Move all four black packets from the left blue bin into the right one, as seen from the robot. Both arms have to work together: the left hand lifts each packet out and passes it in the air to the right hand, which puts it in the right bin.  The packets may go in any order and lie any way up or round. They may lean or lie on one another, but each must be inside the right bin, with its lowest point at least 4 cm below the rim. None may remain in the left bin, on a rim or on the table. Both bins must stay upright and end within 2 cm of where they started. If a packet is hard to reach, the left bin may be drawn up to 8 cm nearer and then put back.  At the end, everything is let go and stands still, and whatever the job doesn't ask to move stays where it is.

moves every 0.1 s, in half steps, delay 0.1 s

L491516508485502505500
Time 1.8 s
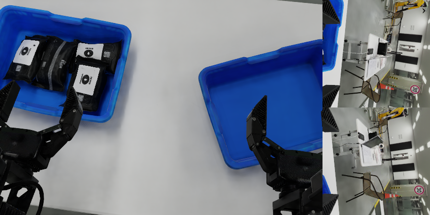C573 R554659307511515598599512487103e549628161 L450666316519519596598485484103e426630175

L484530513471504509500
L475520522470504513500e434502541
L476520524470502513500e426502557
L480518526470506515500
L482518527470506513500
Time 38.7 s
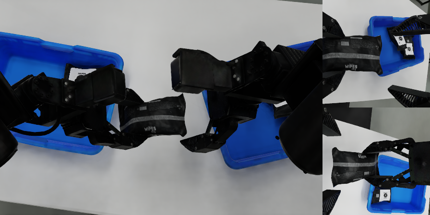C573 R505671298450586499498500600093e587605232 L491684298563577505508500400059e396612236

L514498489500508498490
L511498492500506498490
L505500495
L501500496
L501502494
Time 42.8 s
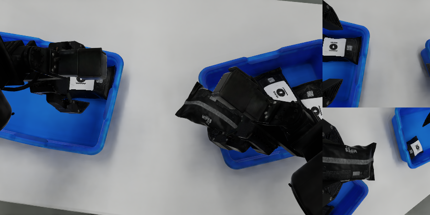C573 R527690303465587534556491582059e587617212 L460700325528594520497522402087e401607247

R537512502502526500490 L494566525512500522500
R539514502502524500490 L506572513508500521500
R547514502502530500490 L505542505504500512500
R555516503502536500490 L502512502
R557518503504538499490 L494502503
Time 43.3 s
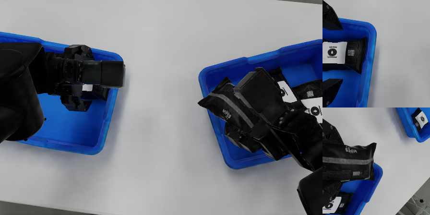C573 R538693305476587544574487566059e584621205 L459713330515595527494528404087e412610250

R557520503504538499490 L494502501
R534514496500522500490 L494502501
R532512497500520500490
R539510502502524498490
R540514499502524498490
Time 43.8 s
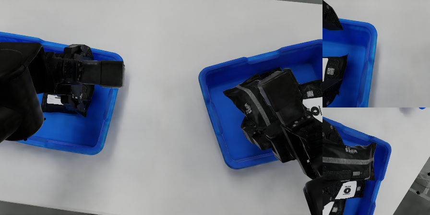C573 R549695306489585551588485545059e577626200 L459713330514595527494528404087e412610250

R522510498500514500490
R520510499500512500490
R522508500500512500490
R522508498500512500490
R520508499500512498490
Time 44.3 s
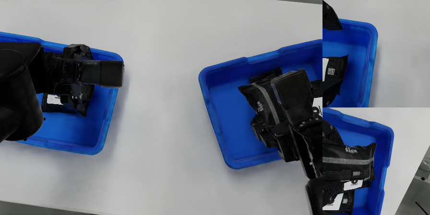C573 R555697307495585553593484534059e573628198 L459713330514595527494528404087e412610250

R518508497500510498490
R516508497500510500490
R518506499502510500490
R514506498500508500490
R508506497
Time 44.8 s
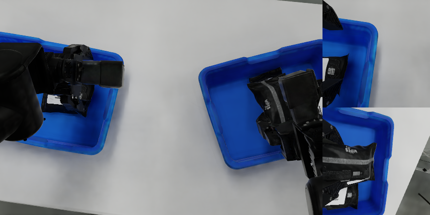C573 R558698307500584554595483526059e570629197 L458713330514595527494528404087e412610250

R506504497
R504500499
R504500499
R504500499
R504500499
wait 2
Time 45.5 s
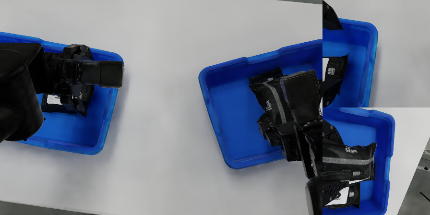C573 R559698307501585553595483525059e569629197 L458713330514595527494528404087e412610250

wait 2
R498530500 L474500490494504499500
R496560501 L446500483490508500500
R495576495 L430498483490506502500
R495574495 L433500485490506500500
R495574497 L439502484489508498500
R496564501 L439504488492506499500
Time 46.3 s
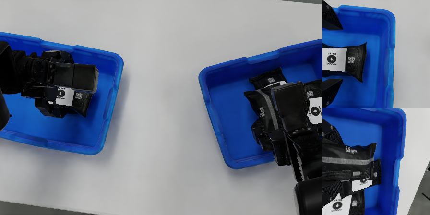C573 R559713307501584554595483525059e567630197 L446714325517597517487520403087e405608249

R496554501 L467520497
R498548502e505496519 L492536503
R501534496500500498520e511494514 L513542504
R509520492497498496520 L515544506
R503508495498500498516 L513544506
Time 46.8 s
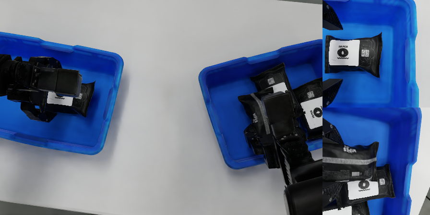C573 R558724307501584554595483525066e566630200 L440722325517597515486517403087e409609250

R498500502500500500506 L513542508
R497470494500496500500 L511524506
R500442486500492500500 L509506507
R499430482500490502500e548488470 L505498507
R494434477498486502500e549484476 L505498505500502500460
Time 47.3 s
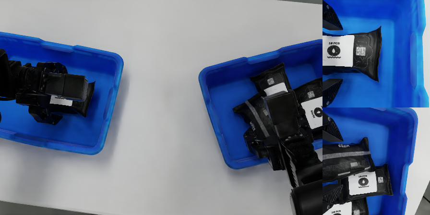C573 R558717305499585553595483528077e570629198 L441729325517598514486517402087e421611253

R492432479498482498500 L509498505500502500460
R485434480498484500500 L511496504500500500460
R471438485498476502500 L509496503500500500475
R460442488496468503500 L506496501500502498475
R473462494498478500500 L502498500500500500475
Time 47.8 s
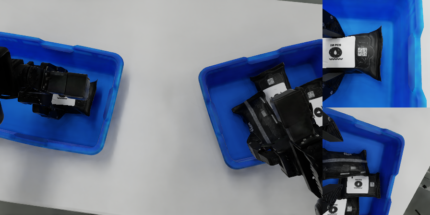C573 R553701300489586550589486544077e581625195 L442729326516598514485517403066e422611253

R468464503500476500505
R453466496496468501505 L506498501
R454460502496468501506 L495470497500500498490
R460466505498472500500 L495440495499500496490
R466470504498474500500 L489426494
